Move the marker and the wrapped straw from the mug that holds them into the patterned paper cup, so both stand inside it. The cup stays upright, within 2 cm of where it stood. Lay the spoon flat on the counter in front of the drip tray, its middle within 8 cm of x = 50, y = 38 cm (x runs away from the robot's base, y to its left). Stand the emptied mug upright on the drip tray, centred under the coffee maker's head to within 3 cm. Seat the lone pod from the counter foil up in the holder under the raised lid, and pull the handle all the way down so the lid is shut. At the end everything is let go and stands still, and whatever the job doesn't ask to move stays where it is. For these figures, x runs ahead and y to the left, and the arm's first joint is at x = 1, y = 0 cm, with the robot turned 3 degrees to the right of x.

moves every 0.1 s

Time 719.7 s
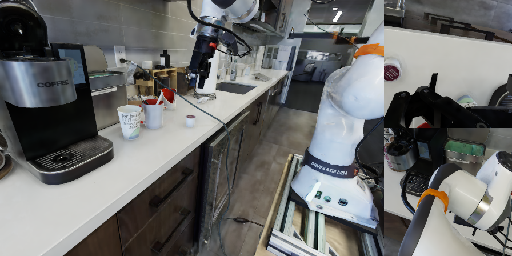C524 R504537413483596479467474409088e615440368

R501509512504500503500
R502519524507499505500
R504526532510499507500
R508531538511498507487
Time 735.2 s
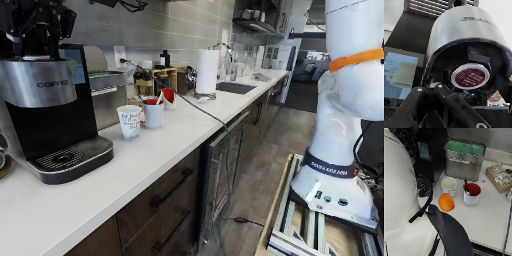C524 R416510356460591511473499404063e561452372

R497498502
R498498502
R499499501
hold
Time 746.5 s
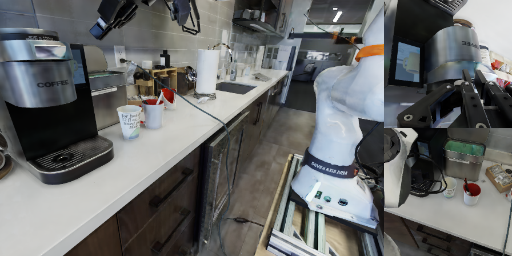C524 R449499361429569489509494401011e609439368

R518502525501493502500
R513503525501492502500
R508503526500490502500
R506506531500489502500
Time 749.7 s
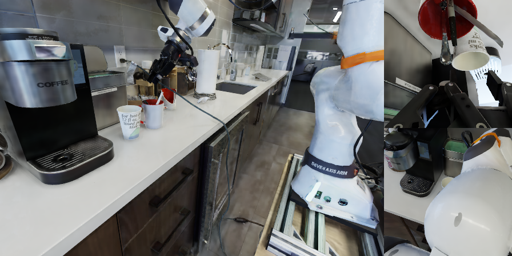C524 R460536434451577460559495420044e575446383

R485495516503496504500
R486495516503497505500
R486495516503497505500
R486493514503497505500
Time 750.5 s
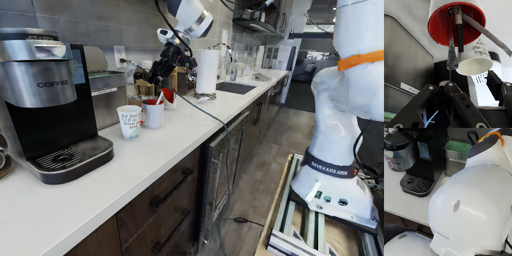C524 R460538438453578459561495421044e571448384

R486490507502499505500
R489492506502499504500
R493495504502499503500
R497498502
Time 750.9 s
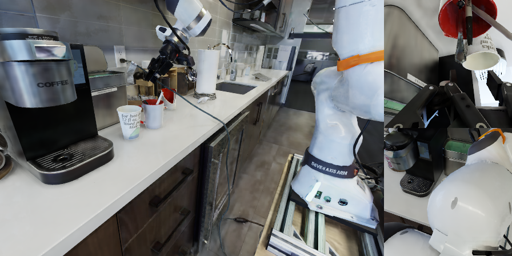C524 R457536439450577460562500422044e570448384

hold
hold
hold
hold
R493512495500501500500
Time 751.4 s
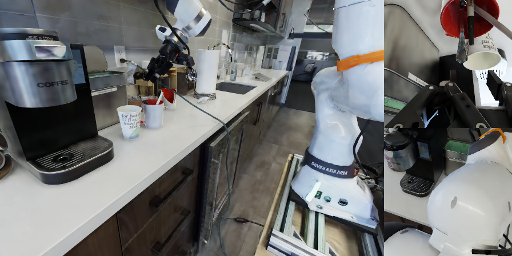C524 R456536440450577460563500422044e569449384

R486522492500502500500
R485524492
R484528492
R485525494
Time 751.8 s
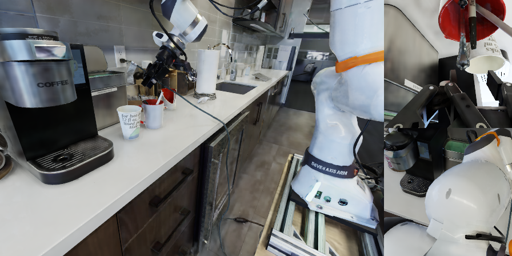C524 R454541437450576459562499422044e566450384

R485521495
R487517497
R489513498
R490511499
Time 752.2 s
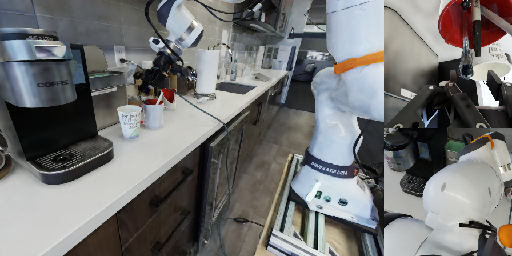C524 R451547435450576459562498422044e562452384

R491510499
R492509499
R492510499
R492510499
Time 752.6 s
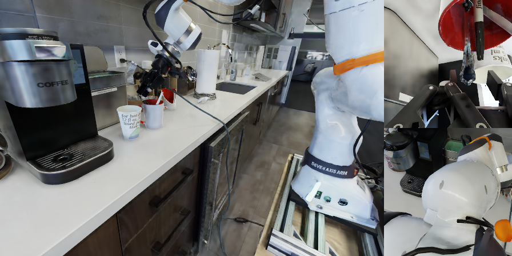C524 R449549434450576459562498422044e561453384

R493508500
R494505501
R495503501
R496501502
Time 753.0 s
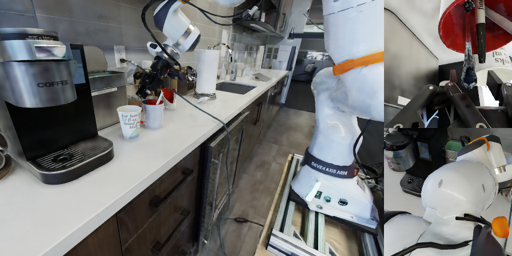C524 R449551434450576459562498422044e560454383

R496501502
R496501502
R497501501
hold
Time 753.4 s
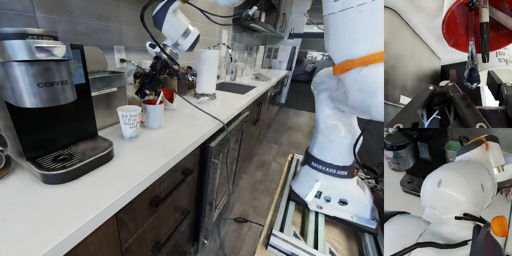C524 R447551434449577461562500421044e560454383

hold
hold
R502500500
R502500500
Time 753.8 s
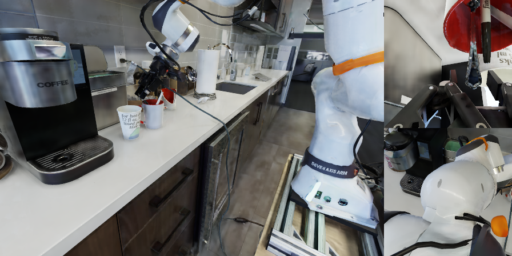C524 R447551434449577461561501421044e560454383

hold
hold
R501500498
R501500498
R501499499499501499460
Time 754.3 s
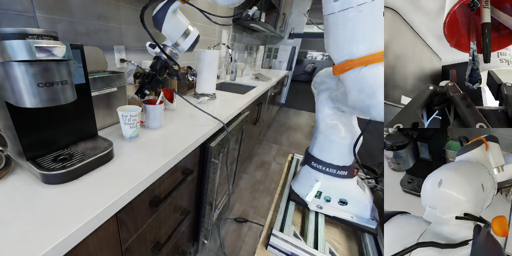C524 R447551434449577461561500421042e560454383

R502499499499501499460
R502499499499501499460
R502499499499501499469
R501499499499501499478
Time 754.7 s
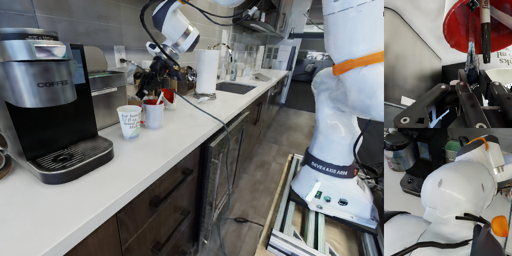C524 R447551434449577461561500421022e560454383

R501499499499500500479
R501499499500500500479
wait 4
R499491499
R496484500
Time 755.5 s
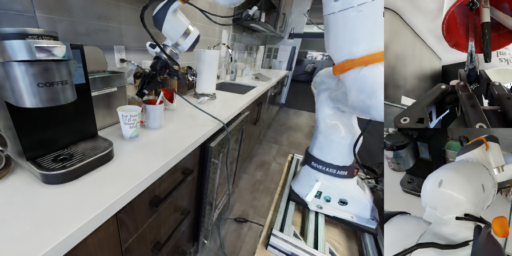C524 R447551434449577461561500421022e560454383

R493475499
R491470499
R489465497
R487463495
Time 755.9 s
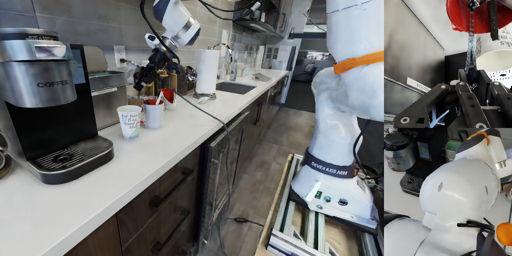C524 R446543434447576461560501420022e563452383

R487462494
R487462493
R488460493500498497490
R489458493500498497490
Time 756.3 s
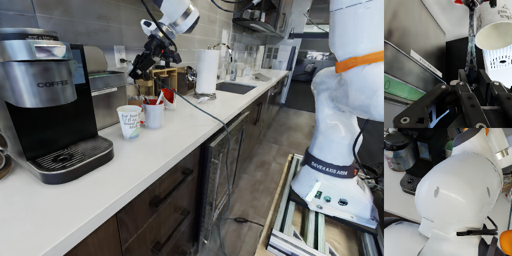C524 R442532433447575461560500420022e565451383

R490456493501498497490
R491455493501498498490
R493469494501498498490
R496483496501498497490
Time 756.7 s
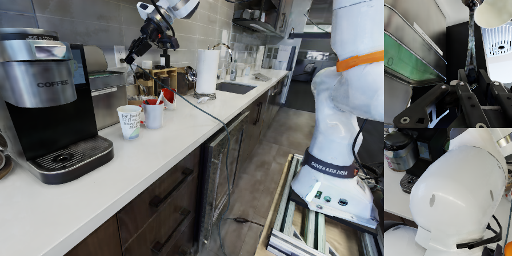C524 R439517431447575461560501420022e567449383

R498496498501499497490
R499503498501499497490
R499504498501498497490
R499504499501498497490
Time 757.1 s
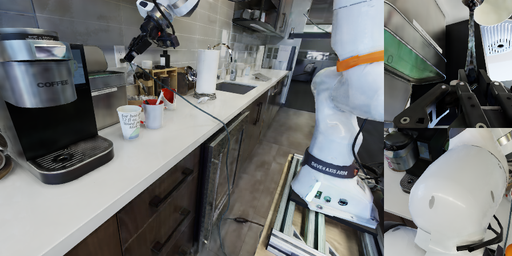C524 R440516431447575460560500420022e567449383

R498503499501499497490
R496502501
R496502501
R497502502
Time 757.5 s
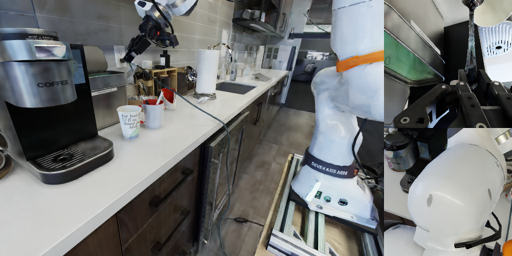C524 R439517430449576460561499421022e567450383

R499502502
R500501502
hold
hold
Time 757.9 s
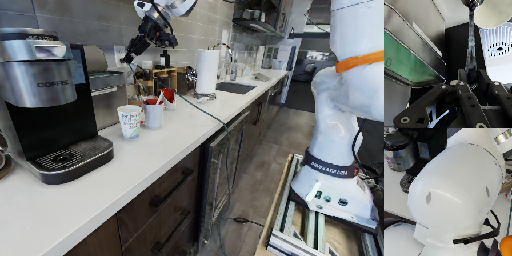C524 R439517431450577461561499421022e566450383

hold
hold
hold
R504498485504497499490
R509497471508494498490
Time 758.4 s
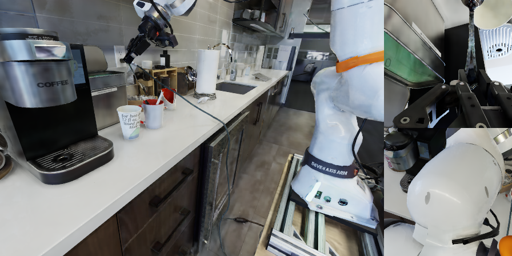C524 R439518430450577461561500421022e566450383

R512496458512492497490
R511495462510494499490
R514494460510494499490
R518496459510493499490
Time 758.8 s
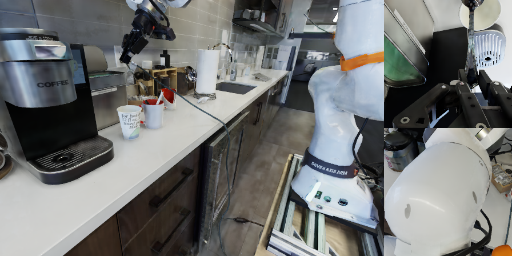C524 R441517419459585467569505427022e571447379

R520497455512492499490
R516497462509494500490
R516496459509494500490
R517496458510493500490
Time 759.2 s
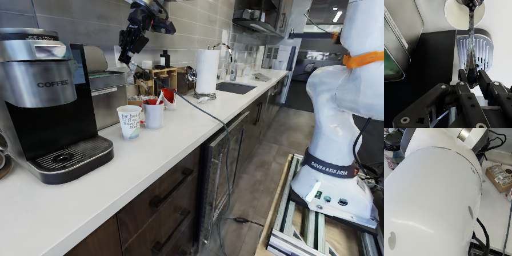C524 R444516409464589473573510433022e576444377

R519497453512492499490
R515496460509493501490
R515498458509492500490
R517501458510492500490
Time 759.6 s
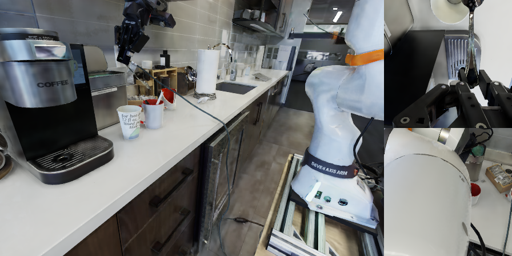C524 R447515398469593481579514440022e582442376

R518503455512491499490
R514502463509493500490
R513506462509492500490
R514511463510491499490
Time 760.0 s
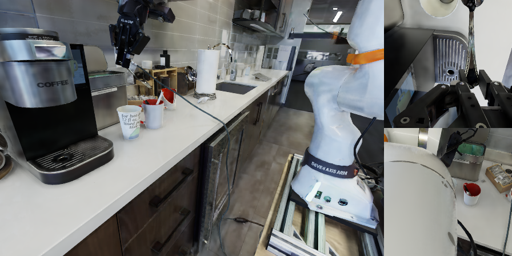C524 R451517386475596490585517449022e586441375

R515516460512491498490
R515522457513490497490
R515527458513490497490
R515531460512490497490
